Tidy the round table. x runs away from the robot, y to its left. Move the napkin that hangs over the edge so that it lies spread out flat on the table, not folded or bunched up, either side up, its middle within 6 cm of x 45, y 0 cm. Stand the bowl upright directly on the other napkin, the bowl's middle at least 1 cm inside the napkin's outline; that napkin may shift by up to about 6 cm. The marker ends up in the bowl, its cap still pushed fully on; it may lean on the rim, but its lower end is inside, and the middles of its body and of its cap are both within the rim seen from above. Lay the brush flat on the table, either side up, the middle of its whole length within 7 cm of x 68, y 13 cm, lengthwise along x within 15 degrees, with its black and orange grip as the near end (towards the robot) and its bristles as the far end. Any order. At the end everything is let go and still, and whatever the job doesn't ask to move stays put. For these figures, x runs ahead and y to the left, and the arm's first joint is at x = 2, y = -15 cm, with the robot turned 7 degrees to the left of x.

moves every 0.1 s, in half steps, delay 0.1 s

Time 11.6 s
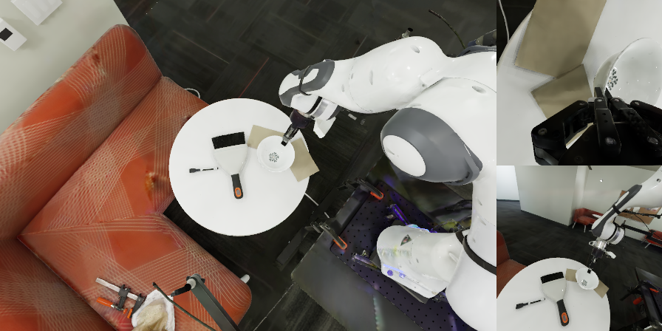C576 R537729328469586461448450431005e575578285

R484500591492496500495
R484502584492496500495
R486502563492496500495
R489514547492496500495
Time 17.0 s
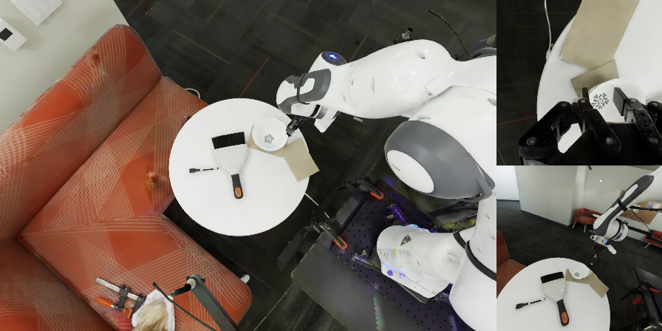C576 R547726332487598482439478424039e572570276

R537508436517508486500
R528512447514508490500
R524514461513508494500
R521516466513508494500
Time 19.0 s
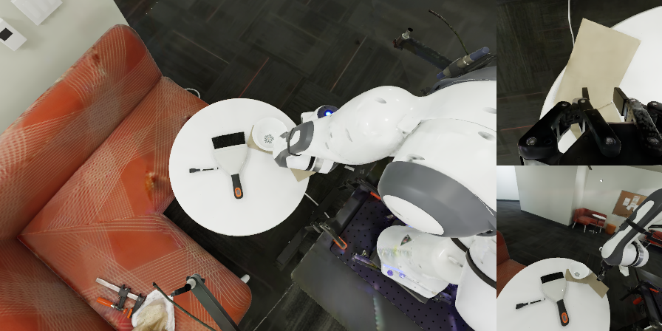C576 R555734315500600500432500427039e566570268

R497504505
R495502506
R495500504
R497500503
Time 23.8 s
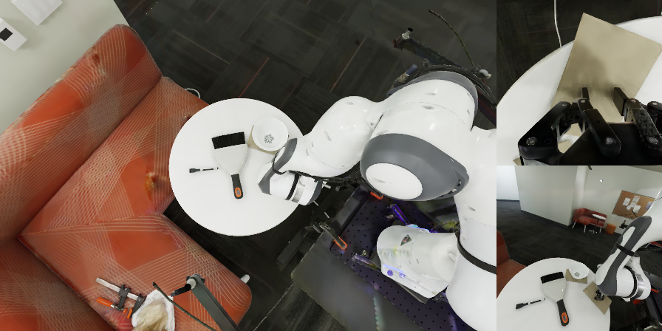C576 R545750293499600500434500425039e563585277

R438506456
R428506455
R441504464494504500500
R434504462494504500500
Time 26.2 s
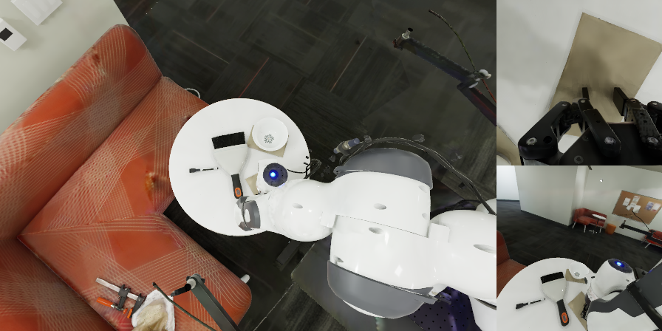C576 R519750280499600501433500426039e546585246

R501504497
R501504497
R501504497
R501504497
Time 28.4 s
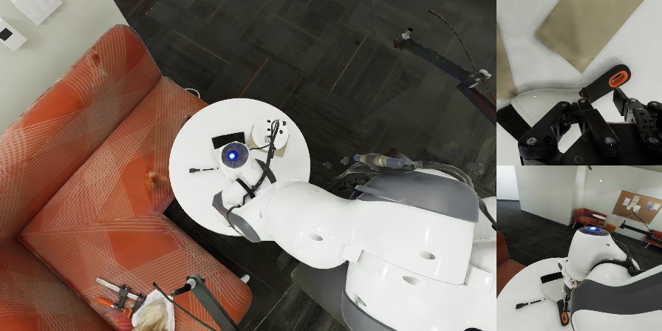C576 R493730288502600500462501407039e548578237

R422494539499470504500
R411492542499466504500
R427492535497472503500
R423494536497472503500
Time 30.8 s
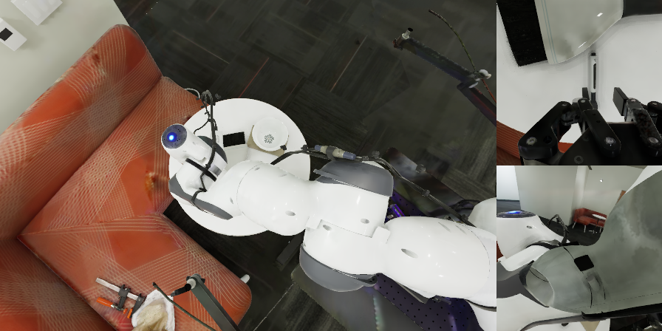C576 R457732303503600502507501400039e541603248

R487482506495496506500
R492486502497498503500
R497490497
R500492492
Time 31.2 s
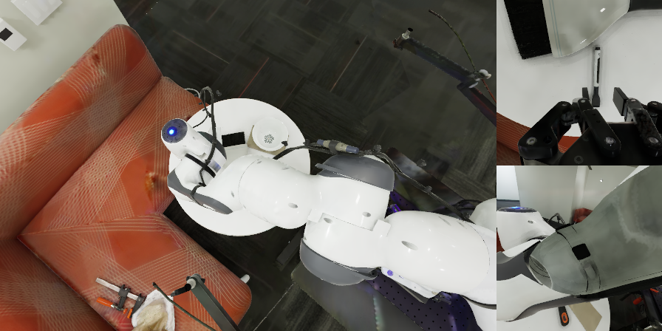C576 R455730304500600500508500400039e542603250

R501494491
R505494494
R506496498
R506498498
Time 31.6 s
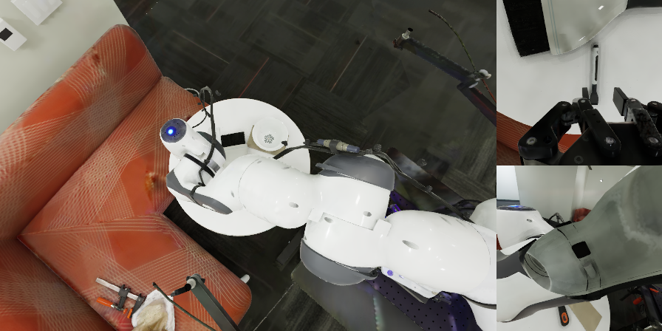C576 R455730303500600500509500400039e542603250

R506498498
R506500500
R506500500
R506500498
R502500499
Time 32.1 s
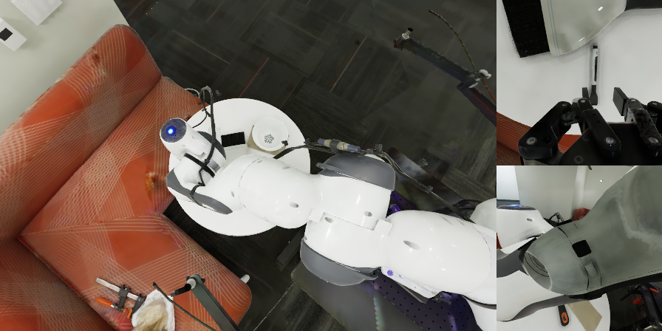C576 R455730303501600499509499400039e542603250

R500498500
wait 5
R501522504
R503542503501498502500
R503564503
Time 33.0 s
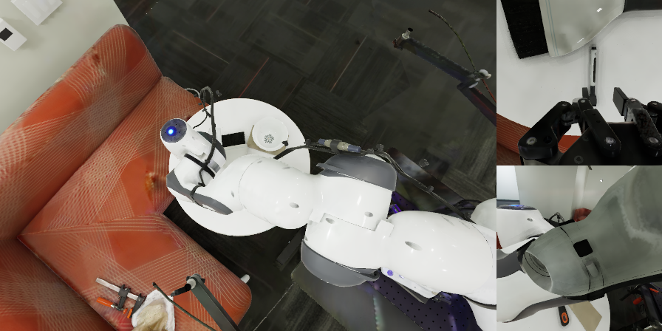C576 R456730303501600499508499400039e542603250

R499578504
R493582504
R485570507502496506500
R478558509500496506500
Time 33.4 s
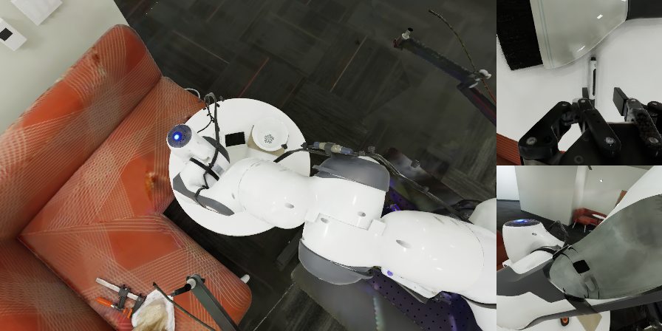C576 R460739302503600500509499400039e541607250

R474550510500498506500
R474544510500498508500
R474540512500498508500
R476538510500498508500
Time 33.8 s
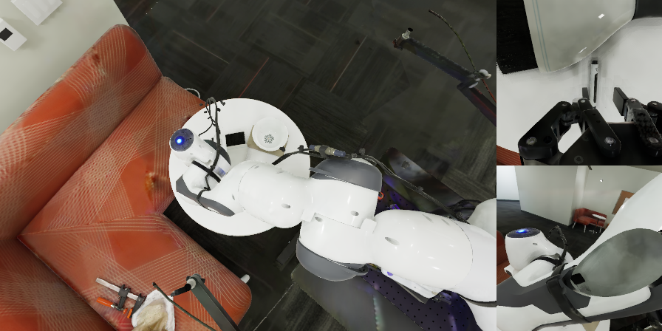C576 R460743302503600500509500400039e541611250

R476538510500498506500
R476538510500498506500
R476538510500498506500
R478534509500500506500
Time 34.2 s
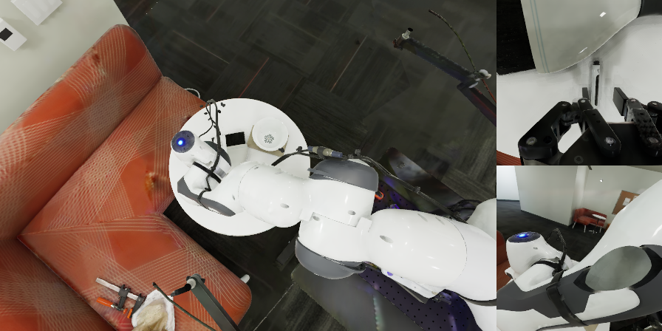C576 R459745302503600500510500400039e541613251

R478528509500500506500
R478522509500500506500
R478520509500500506500
R478518509498500507500
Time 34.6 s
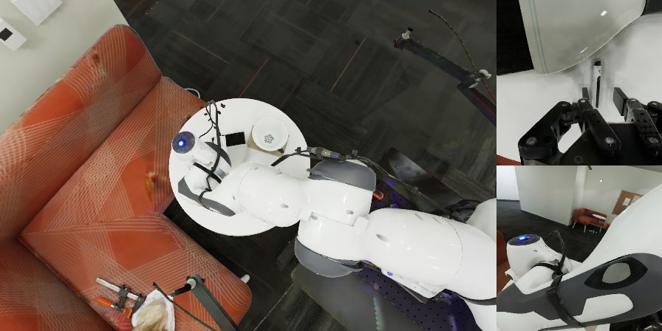C576 R459747302503600500510500401039e541615251

R480520508498500507500
R482516510500500506500
R481508508
R482500503
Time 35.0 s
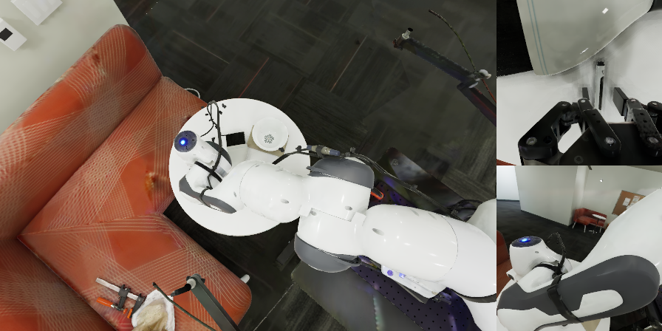C576 R458750303501600499509499400039e542617253

R485496500
R491494499
R499496498
R504498499
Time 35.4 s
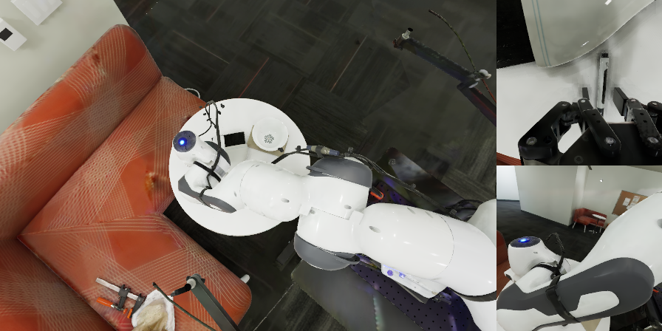C576 R456749303500600500510500401039e542619253

R506500498
R506500498
R506500498
R506500498
R506500498
R506500498
R504498499
R504498499
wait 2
R500496500500500500461
R500496500500500500461
R500496500500500500465
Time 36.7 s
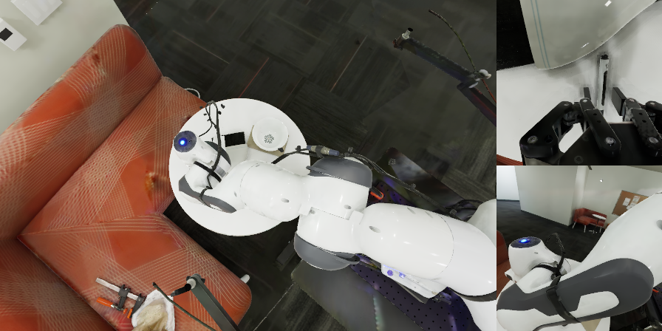C576 R457750303500600500510500401025e542619253

R500496500500500500475
R502498499500500500485
R502498499500500500491
R502498499500500500491
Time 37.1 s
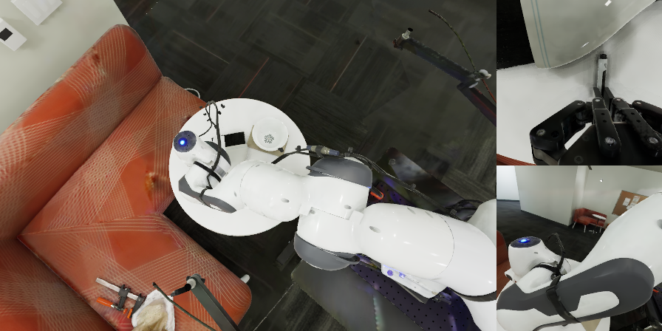C576 R457750303500600500510500401009e542619253

R500498500500500500491
R499498498
R499498498
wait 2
R500474500
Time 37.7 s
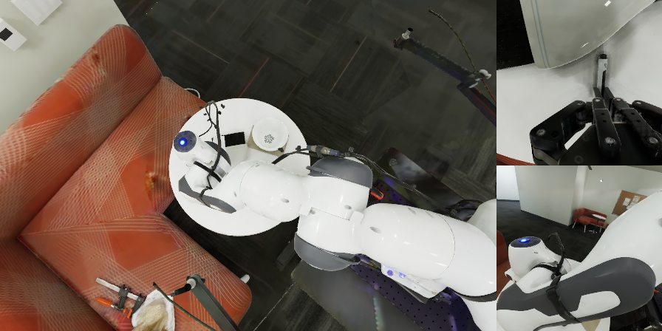C576 R457749303500600500510500401009e542617253

R500450500501500497491
R503406501500500494491
R504370501500500492491
R534352508500502485491
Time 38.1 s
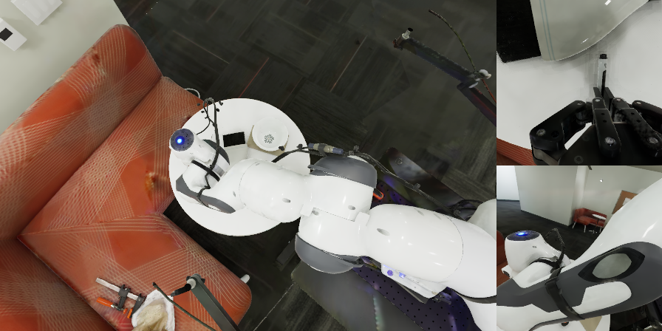C576 R455740304499600501511501401009e542610252

R561348515498502482491
R589388523500504479491
R605430528500504479491
R612464530499504477491
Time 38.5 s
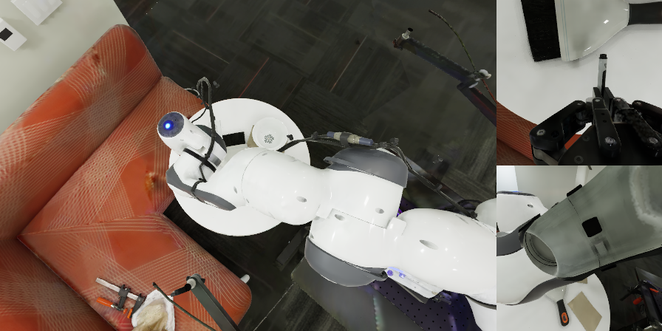C576 R462721308506600502511501401009e544596251

R591484522498502482491
R585492524497500484491
R584492528497500484491
R593490536497498484491
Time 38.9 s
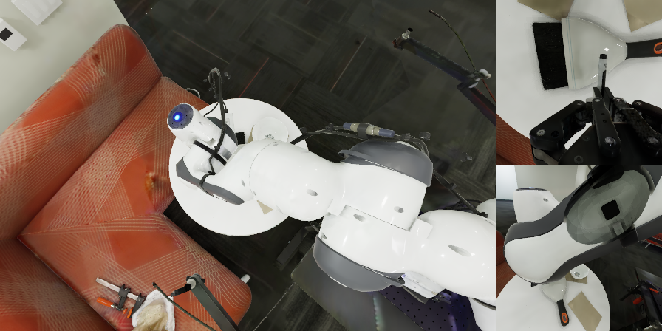C576 R475720312514599503510501400009e546589251

R577488533498498486491
R577486533498498486491
R580486534498498486491
R587488538498498486491
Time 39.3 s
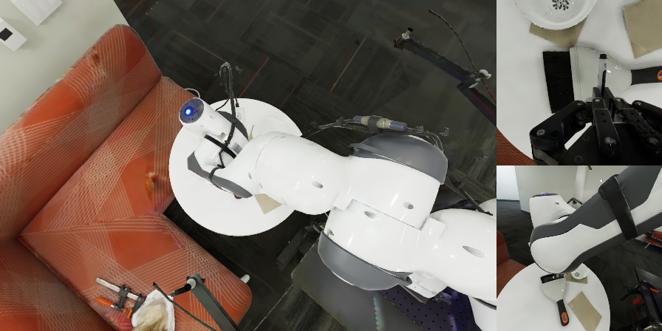C576 R486720317520598504510502400009e547586252

R571488533496500489491
R574488536496500489491
R576486537496498489491
R584486543498498486491
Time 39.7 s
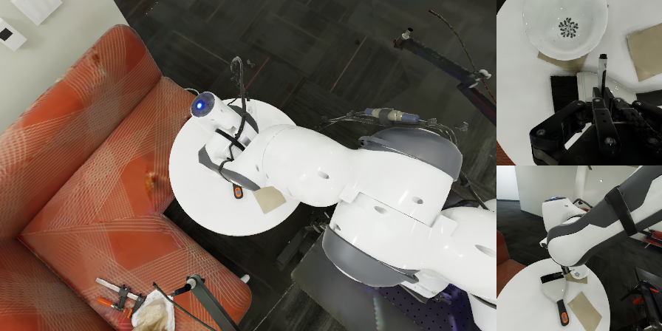C576 R498720322526597504510501400009e549583254

R569488535498498488491
R570488537498500488491
R573488538498500488491
R582486542498500486491
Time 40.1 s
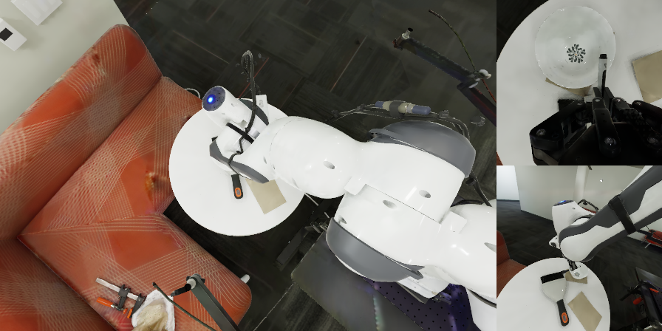C576 R508720327531595504510502400009e550582255

R568486536496500489491
R563486535496500489491
R556486531497498490491
R551486530497498490491
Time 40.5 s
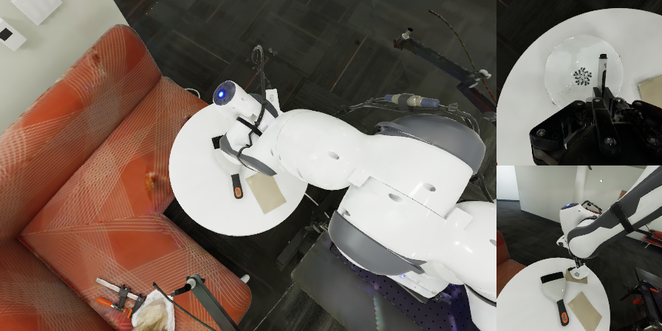C576 R520719332536593505510501400009e552581257

R544486526498500492491
R537488524498500492491
R530488522498500494491
R524488522
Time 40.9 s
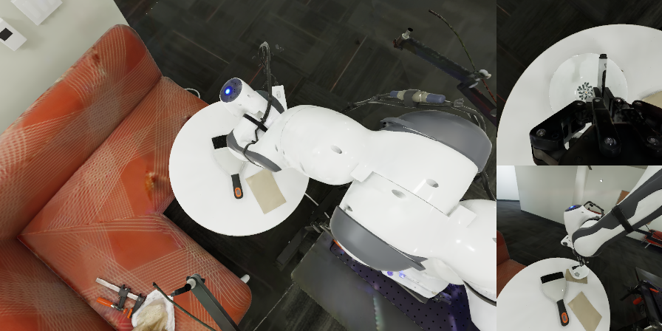C576 R526719334540592505510501400009e552580258

R521488521
R519488521497500497491
R517488522
R517488522497500497491
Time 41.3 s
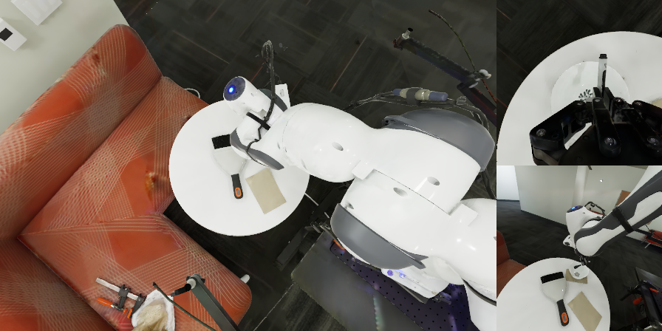C576 R529719335541591505510501400009e553580258

R512488519
R507488515
R502488514
R502488512
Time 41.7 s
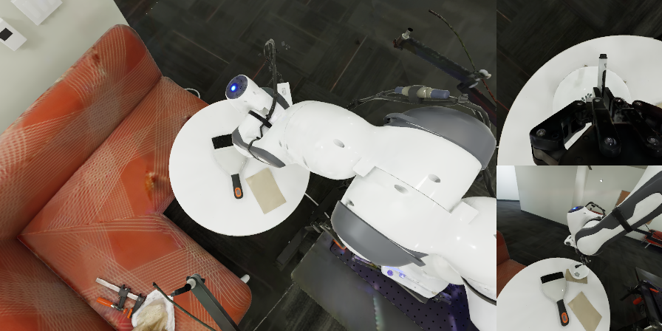C576 R530719336541591505510501400009e553580259

R502488512
R502488512
R499490511
R497492509
R496496508
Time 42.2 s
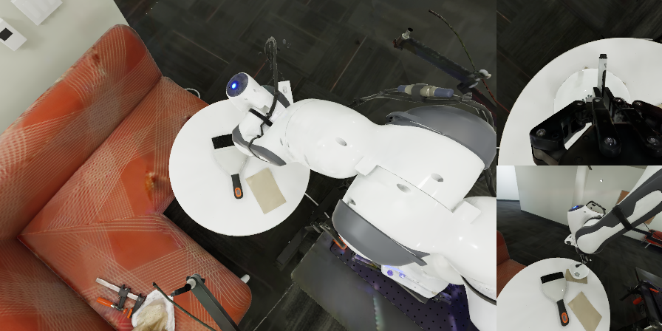C576 R531718337542591504510500400009e553579259

R495500506
R497504503
R496506501
R498506501
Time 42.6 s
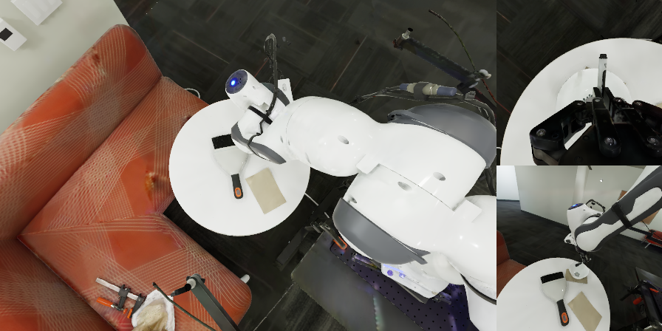C576 R531717338542591503510499400009e554579260

R498506501
R498506501
R498506501
R498506501
R498506501
R498504501
hold
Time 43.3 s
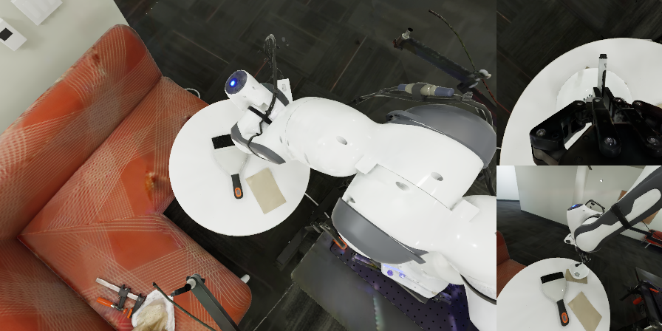C576 R531717338542591504510499400009e553580260

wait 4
R501524497
R501548497
R499570498
R497578503
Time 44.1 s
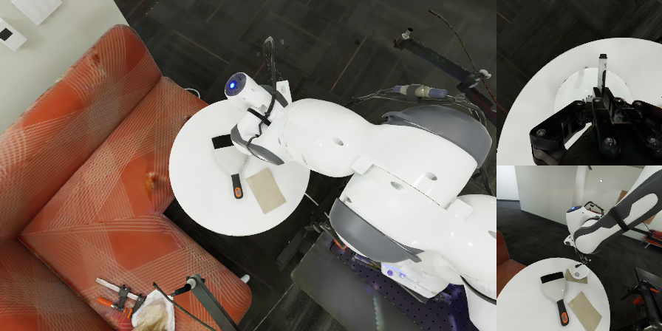C576 R531720337543590503510498401009e553582260

R494574506
R492564509506502505491
R490550509506504505491
R488536508504504505491
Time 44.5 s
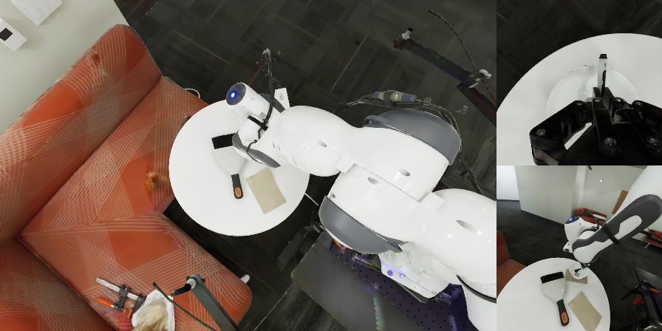C576 R532731336545589503512498401009e551589262

R488530508504504507491
R488526508504504507491
R490526507504506507491
R490528507504506507491
